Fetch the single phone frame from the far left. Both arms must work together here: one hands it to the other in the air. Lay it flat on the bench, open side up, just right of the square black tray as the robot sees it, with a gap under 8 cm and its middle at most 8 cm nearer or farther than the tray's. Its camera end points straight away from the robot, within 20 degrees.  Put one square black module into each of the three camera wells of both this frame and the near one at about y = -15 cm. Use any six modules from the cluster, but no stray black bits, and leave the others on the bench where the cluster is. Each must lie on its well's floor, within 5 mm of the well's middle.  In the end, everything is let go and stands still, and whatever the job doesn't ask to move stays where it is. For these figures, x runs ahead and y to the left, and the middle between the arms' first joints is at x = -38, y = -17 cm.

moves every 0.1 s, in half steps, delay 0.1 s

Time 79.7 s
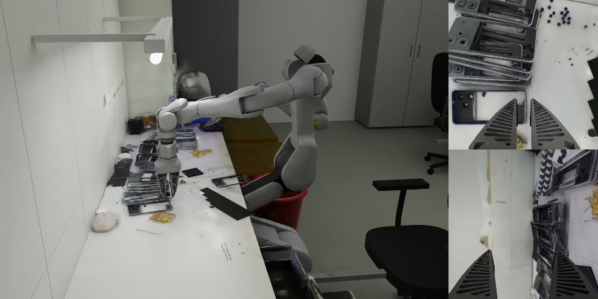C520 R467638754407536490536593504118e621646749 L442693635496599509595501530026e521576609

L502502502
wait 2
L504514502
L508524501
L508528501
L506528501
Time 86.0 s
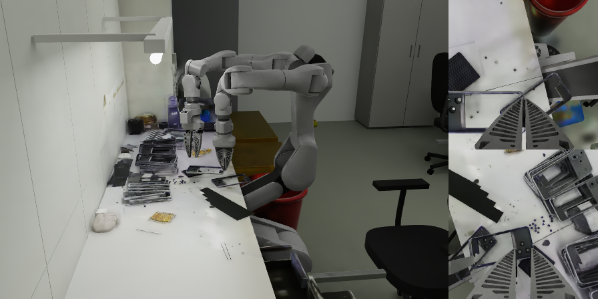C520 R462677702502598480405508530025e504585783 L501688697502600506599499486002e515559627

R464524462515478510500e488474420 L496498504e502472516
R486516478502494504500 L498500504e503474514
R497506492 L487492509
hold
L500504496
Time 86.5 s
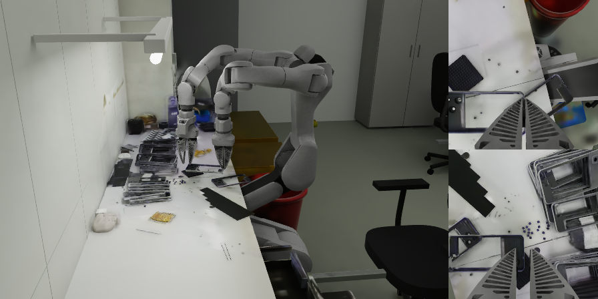C520 R456681698498600491401500516024e500577767 L500687698501600506599500486002e516556629

L500504496
L500500502
hold
hold
hold
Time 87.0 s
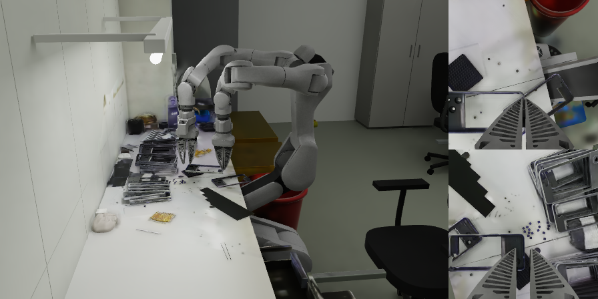C520 R457681698498600491401500516024e500578766 L500688698501600506599500486002e516556629

hold
R500516498
R500534496
R500534498
R500526500502500498500e499498488
R496514504502500498476e499488490
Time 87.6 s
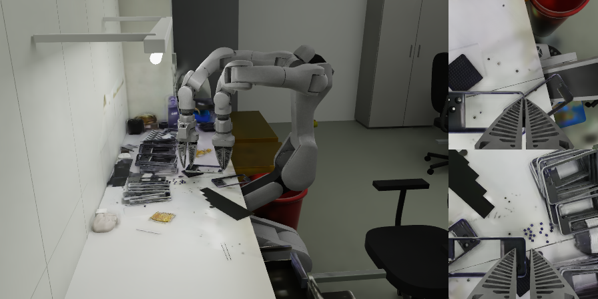C520 R457687697499600491401501516024e500580766 L500688698501600506599500486002e516556629

R490496497500500502476
R490492499500500502483
hold
hold
hold
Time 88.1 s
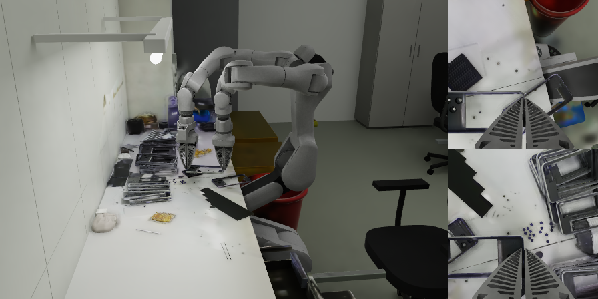C520 R457688697499600492401501516002e500579765 L500688698502600506599499486002e516555629

L498498500500502500523
L498498500500502500523
L498478500500500502518
L502458498e515446510
R500502518500498502499 L499440466e531422487
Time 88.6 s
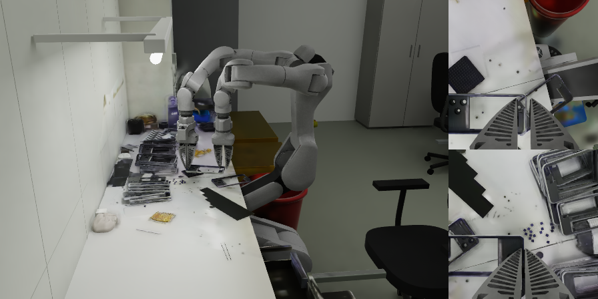C520 R457687697500600491401501516002e500579766 L500685698501600506599500486023e517553628

R505502533500496500499e503476530 L486424444
R509502565500492500499e508466559 L482436402
R508494581500488502499 L477456373
R504498597500486502499 L478462365
R500502599498484502499 L477460369
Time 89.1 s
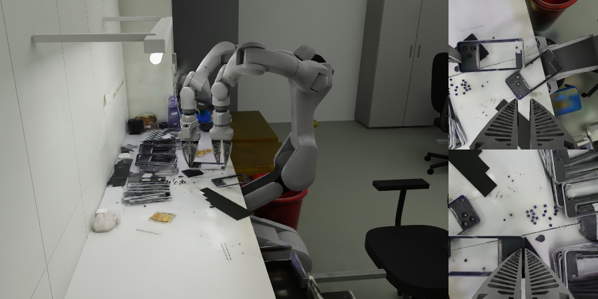C520 R459689711500600492400501509002e502574777 L498673675501600505599499485024e529539615

R490506597498486500499 L479458369
R482508595498486500499 L479458369
R473510590498486502499 L477458375
R469512587498486502499 L474460377
R471510565498490502499 L479468407
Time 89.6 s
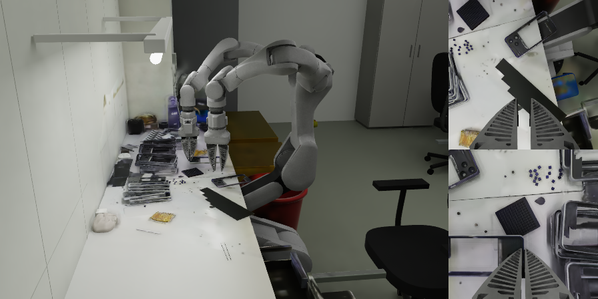C520 R456692736501600492400501495002e508571794 L494666641502600505599499485024e549536595

R478506542500494500499e512516521 L484476440
R488504521e505514509 L491486471
R499506508 L497494490
hold
hold
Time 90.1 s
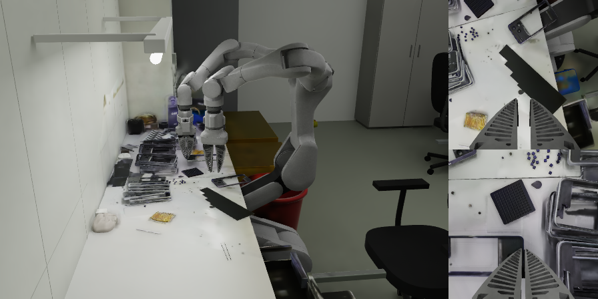C520 R452693743501600492400501490002e510573798 L491662631500600506599500486024e557537590

hold
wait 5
R500518498
R498536496500498500499
R499532494
R501520494
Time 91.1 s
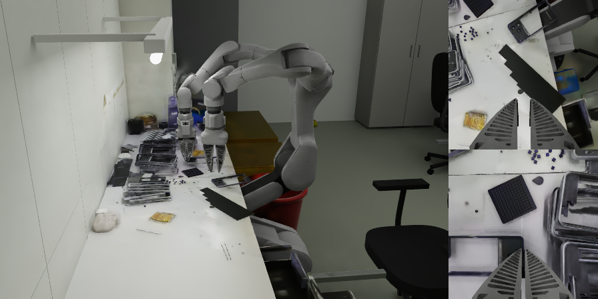C520 R452697744502600492400501490002e510575797 L491662630501600506599500486024e557537590

R498512496
R498508496
R496504496
R498502496
hold
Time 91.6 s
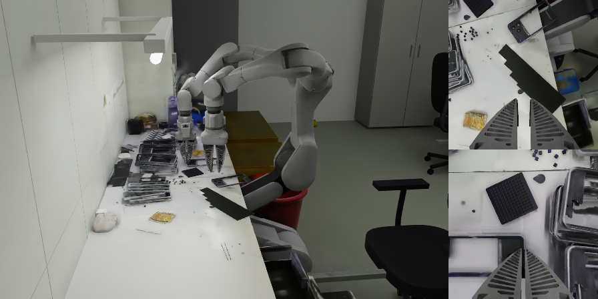C520 R452699743502600492401501490002e509577797 L491662630501600506599500486024e557537590

hold
R498500498500498502514
R500500498500498502508
R502498498500500500506
R504496500
R504486500
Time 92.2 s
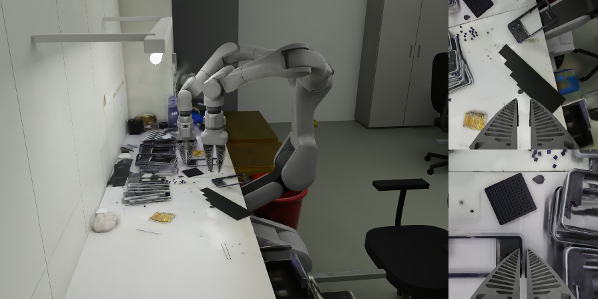C520 R452699743501600492401500489009e510576797 L491662630501600506599500486024e557537590

R502474500
R500464498500500500500
R500460498500498500500
R514464463502480502500
R525470430502462502500
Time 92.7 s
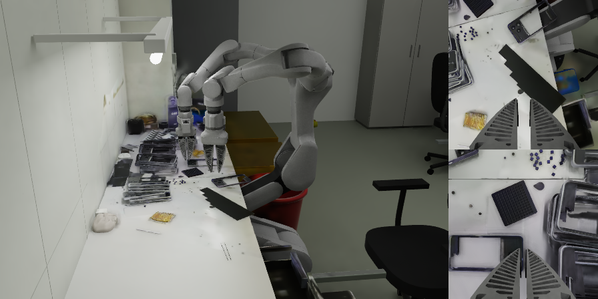C520 R453693741502600492401501486009e509573796 L491662630501600506599500486024e557537590

R539480395504444502500
R540486383504438504500
R537490379504436504500
R530492384504438504500
R496496399504442502500
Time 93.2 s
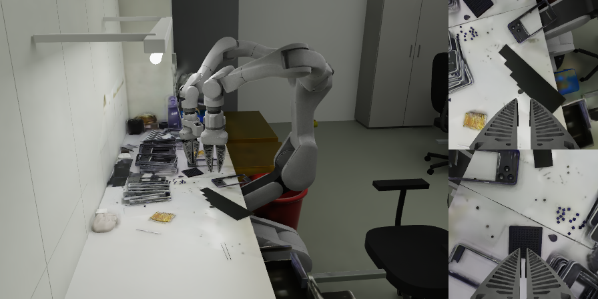C520 R461689716502600496419499442009e504569783 L491662630501600506599500486024e557537590

R467502414504446502500
R429510432504454502500
R407514442504456502500
R424536460502468500500
R453558471500478500500
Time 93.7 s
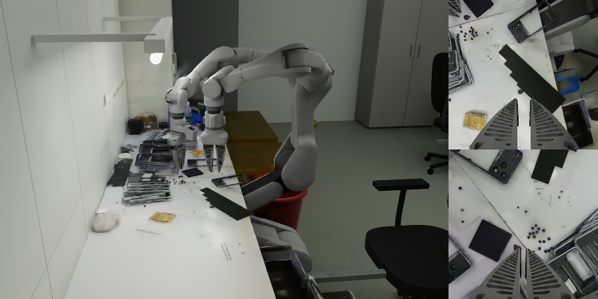C520 R446690699500600499450499413009e500579762 L491662630501600506599500486024e557537590

R484558484500490498500
R503544490
R505522494
R502508496
hold
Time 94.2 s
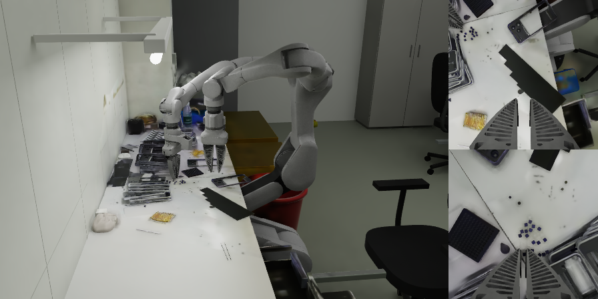C520 R442700697501600500456500410009e502593751 L491662630501600506599500486024e557537590

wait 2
R498504498
R498508498
R500506498
Re498490502
R500502498e498490502
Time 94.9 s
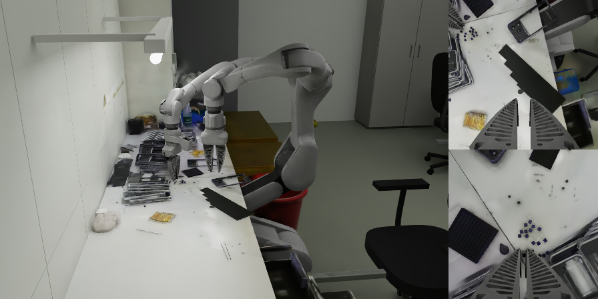C520 R442701696501600500456500410009e502594750 L491662630501600506599500486024e557537590

R498502498
hold
R500504500
R500506500
R500506500
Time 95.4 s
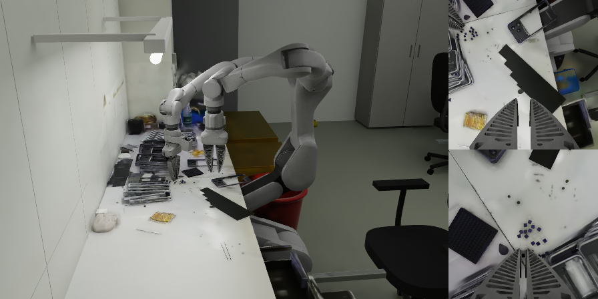C520 R442701696500600500456500410009e502593750 L491662630501600506599500486024e557537590

R500506500
R500504500e497494506
R500504500e497494506
R500504500
R500506500
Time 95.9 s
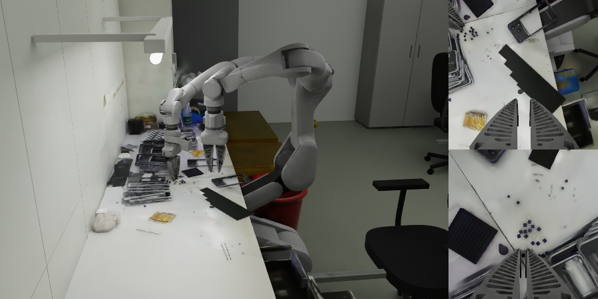C520 R442701696501600500456500410009e502593749 L491662630501600506599500486024e557537590

R500506500
R500506500
R500506502
R500506502
R500506500
R500504500
R500506502
R500504502
R500500500e497488506
R500502500500500502495e497488506
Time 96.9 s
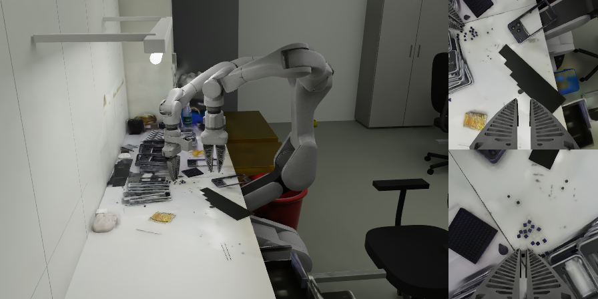C520 R442701696501600499456500410010e502593749 L491662630501600506599500486024e557537590

R500502502502500502495
R500500500500500500495
R500500500
hold
hold
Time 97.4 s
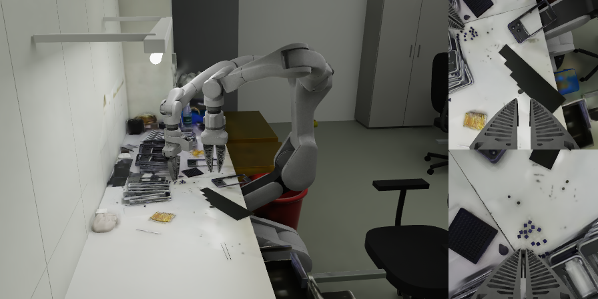C520 R442701696500600500457500410005e502591749 L491662630501600506599500486024e557537590

R500500502500500500508
hold
R500484502
R502468502
R514446497500510500500
R529434495500516500500
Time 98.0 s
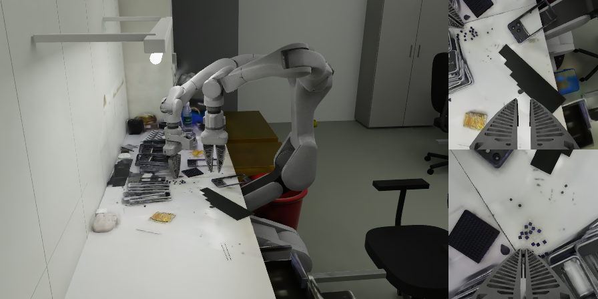C520 R444698696501600500456500410005e501586751 L491662630501600506599500486024e557537590

R562450488500528502500
R590470483500540502500
R606484487502544502500
R608488483502546502500
R614492484504546502500
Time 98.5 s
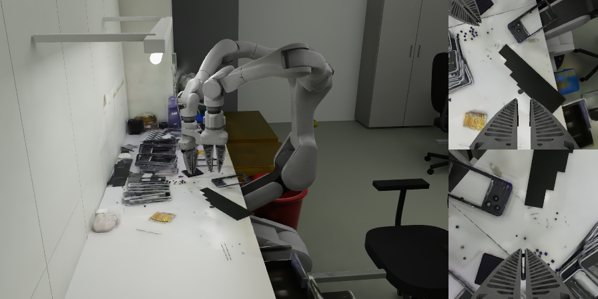C520 R465691691501600499431500427005e500567758 L491662630501600506599500486024e557537590

R614494486504546502500
R600506490504538502500
R583516496504530500500
R550530501502518498500
R522536504502506498500
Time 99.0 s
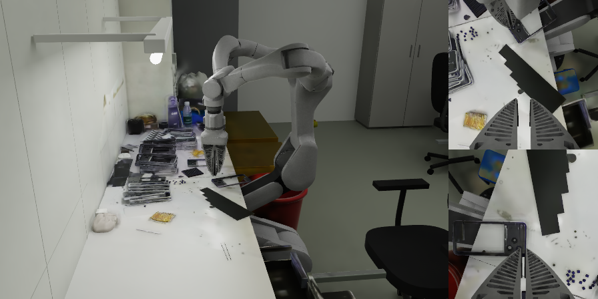C520 R489692686500600499411499454005e501564755 L491662630501600506599500486024e557537590

R508522505
R504508504
R500502504
R500502504
R500502504
R500500504
R500500504
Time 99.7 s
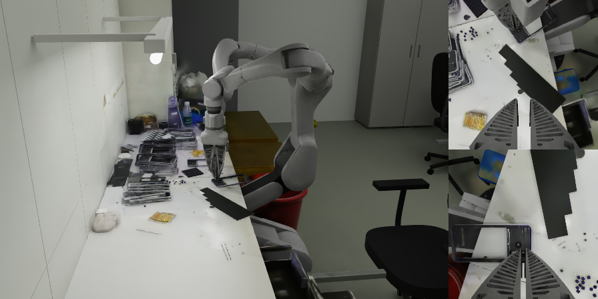C520 R491695686500600500410500455005e500568754 L491662630501600506599500486024e557537590

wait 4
R500506502
R498510502
R500512502
R500508500
R500508498
